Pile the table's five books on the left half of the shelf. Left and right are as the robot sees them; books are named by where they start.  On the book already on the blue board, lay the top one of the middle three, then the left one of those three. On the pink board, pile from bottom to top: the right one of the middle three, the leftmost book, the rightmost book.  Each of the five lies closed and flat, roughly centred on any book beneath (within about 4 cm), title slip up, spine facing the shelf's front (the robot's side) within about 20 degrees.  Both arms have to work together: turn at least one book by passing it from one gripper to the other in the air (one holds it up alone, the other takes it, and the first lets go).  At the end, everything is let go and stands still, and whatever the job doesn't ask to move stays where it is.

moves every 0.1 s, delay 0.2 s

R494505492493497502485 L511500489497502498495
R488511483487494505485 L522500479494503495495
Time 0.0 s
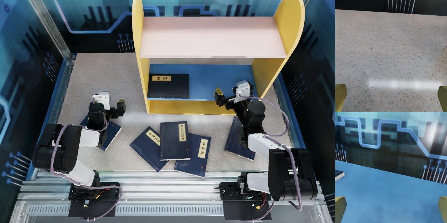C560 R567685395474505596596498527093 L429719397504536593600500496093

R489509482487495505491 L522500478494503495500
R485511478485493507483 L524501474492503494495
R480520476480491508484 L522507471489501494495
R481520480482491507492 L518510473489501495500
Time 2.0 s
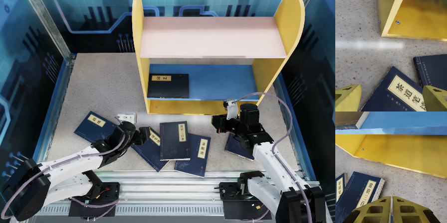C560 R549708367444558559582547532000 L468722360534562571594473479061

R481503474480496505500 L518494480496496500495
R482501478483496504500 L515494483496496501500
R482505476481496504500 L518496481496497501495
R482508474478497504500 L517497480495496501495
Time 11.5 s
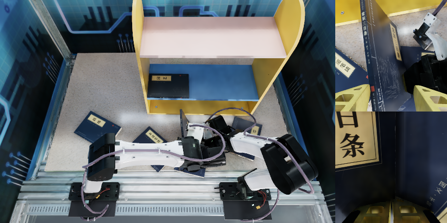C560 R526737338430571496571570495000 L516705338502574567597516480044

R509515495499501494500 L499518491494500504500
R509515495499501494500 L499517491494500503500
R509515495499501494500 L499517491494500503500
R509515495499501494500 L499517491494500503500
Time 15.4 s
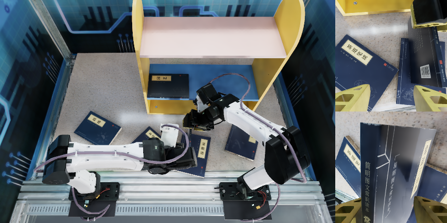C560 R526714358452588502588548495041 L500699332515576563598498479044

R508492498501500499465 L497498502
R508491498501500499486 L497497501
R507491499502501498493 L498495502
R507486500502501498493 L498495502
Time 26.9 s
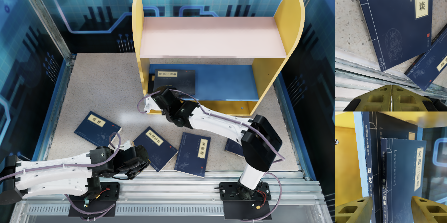C560 R500691390491555583508417556038 L478720317542586530574449544000

R511514475500502496500
R510504465500502499506
R512496456501502501506
R516493452
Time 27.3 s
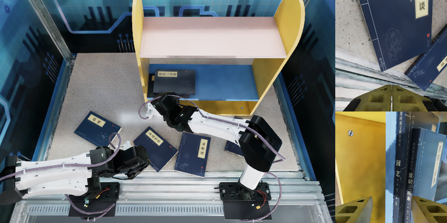C560 R501699386494558581505419558040 L478720317542586530574449544000

R519498452497503502500
R522506454493504503500
R521514462488505505500
R520519467484504507500
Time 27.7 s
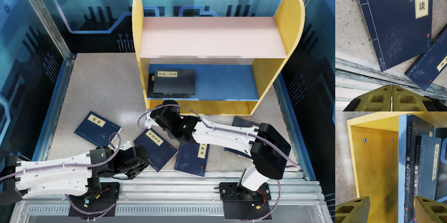C560 R500696374489557581510419558044 L478720317542586530574449544000

R516521472480503510500
R514524472478501512500
R512524472477501514500
R512524473476501514500
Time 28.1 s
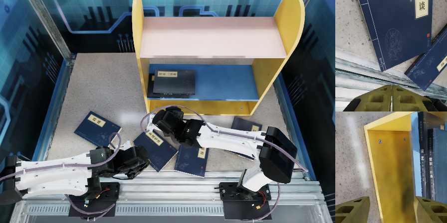C560 R502698367484564575521428566044 L478720317542586530574449544000

R511523474476501515500
R510523473475500515500
R509522472475500515500
R506520472475500516500
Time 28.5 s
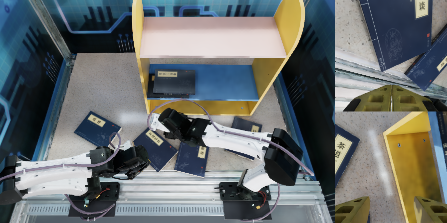C560 R502703364473574562534447578044 L478720317542586530574449544000

R504519471475500516500
R503518471475500516500
R501515472476501517500
R500513473476501517500
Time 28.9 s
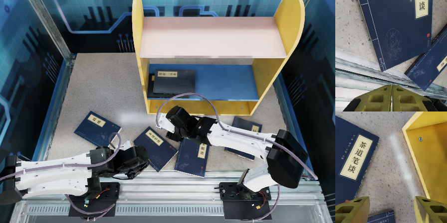C560 R504710360464581546543471586044 L478720317542586530574449544000

R499512473476501517500
R499511474476501518500
R499511473476500518500
R499511472475500518500
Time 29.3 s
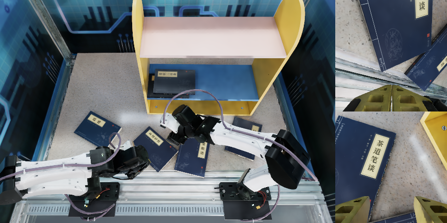C560 R504715356453583530549497587044 L478720317542586530574449544000

R498511474479499516500 L501510500
R497510476482499514500 L501518500
R498511479486498511500 L502521501
R499510482489498508500 L507513502
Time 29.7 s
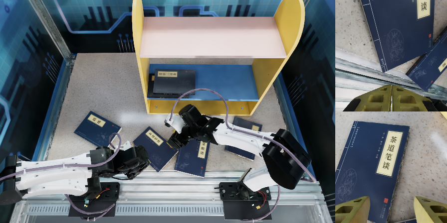C560 R504719352441579515551522583044 L477722317540587529575450544000

R500513484491498505500 L511508503501500495500
R502516485492498503500 L513505504501500495500
R503519486493498501500 L511506503501500496500
R505519487494498501500 L511505503501500496500
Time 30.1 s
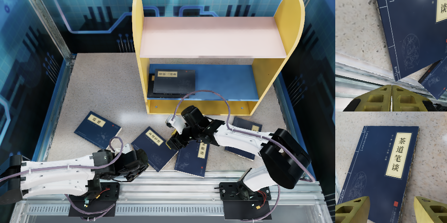C560 R503721350435575510549532581044 L476728316538588529576452545000

R505518487494498501500 L510505503501500496500
R505517487494498501500 L510505503501500496500
R505517487495498500500 L510504503501500496500
R505514487495498500500 L509502503501500496500
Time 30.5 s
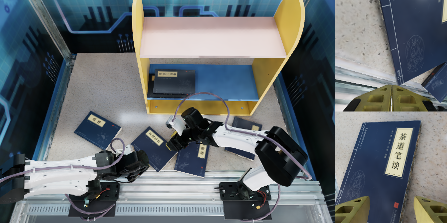C560 R503724350433574509549534580044 L476730316538588529576452545000

R505511487495498500500 L509499503501500496500
R505510487495497499500 L509498503501500496500
R506510487495497499500 L508498502500500496500
R506510487495498499500 L508498502500500497500
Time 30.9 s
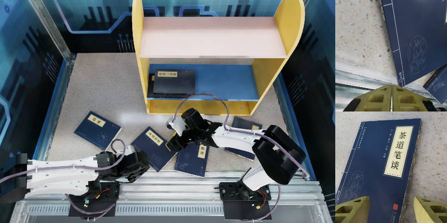C560 R502725350433573509549535580044 L477732317539587529575452544000

R506509487496498499500 L507498502
R506508488496498499500 L507498502
R504504492 L505498501
R501500496 L504498500
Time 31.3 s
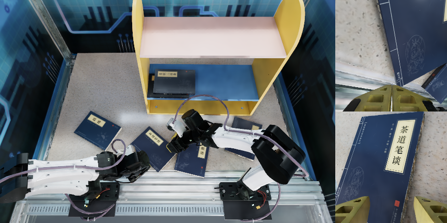C560 R503727348433574506548537580044 L477732317540587529575451544000

R501500497 L502499500
R502500498 L501499499
R502500499
hold
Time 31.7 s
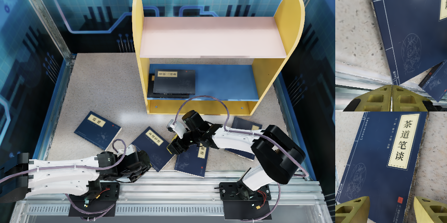C560 R503728347433574504547538579044 L479731317541586529574449544000

hold
hold
hold
R496507504 L495506506504500495500
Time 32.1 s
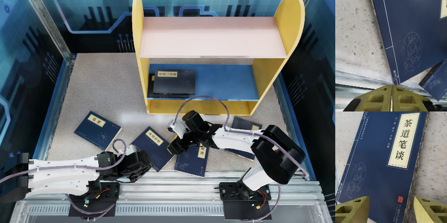C560 R503728346433574504547538579044 L479731317542586529574449544000

R490513508 L490512512507500490500
R490519508 L491517511507500491500
R490521509 L499515507505501493500
R490513509504500503500 L510508504504502494500
R491510508504500503500 L509507504503502495500
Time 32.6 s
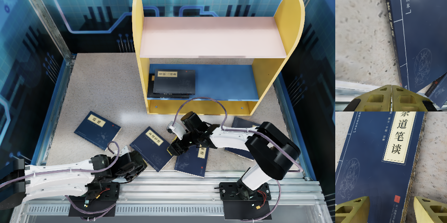C560 R504733346435576502548539578044 L475737319545583533571444543000

R494511506503501502500 L506507503502501497500
R496513504 L505507502501501497500
R497515499500500499500 L504507502
R498516495 L503507502
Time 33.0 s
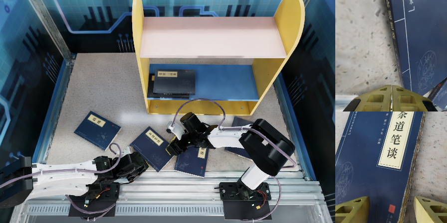C560 R502735348433574504547539579044 L476740320547582533571442541000

R496516490497499498500 L502504501
R494516486496498498500 L500504500
R492515482495497499500 L497504499
R492514480495496499500 L497504499
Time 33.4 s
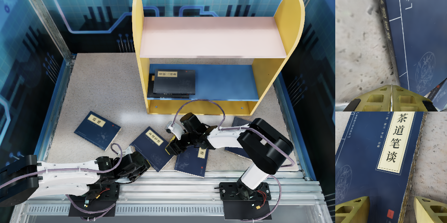C560 R501735348432573504546539580044 L478741321549580534570440540000

R493514480495496499500 L497504499
R493514479494496499500 L497505499
R492513477494494499500 L497505499
R491512474493493500500 L497504499
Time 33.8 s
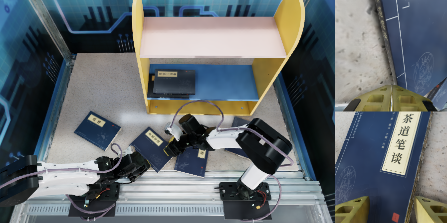C560 R499735347431572504546539580044 L478741321550580534569440540000

R490512471493492500500 L497504499
R489511470492491501500 L497504499
R490511470492491500500 L497504499
R490511470492491501500 L497504499
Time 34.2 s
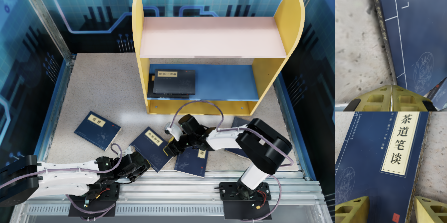C560 R499735347431572505546539579044 L478741321550580534569440540000

R490511470492491501500 L497505499
R490511470492491501500 L497504499
R490511470492491500500 L497504499
R490511470492490500500 L497504499
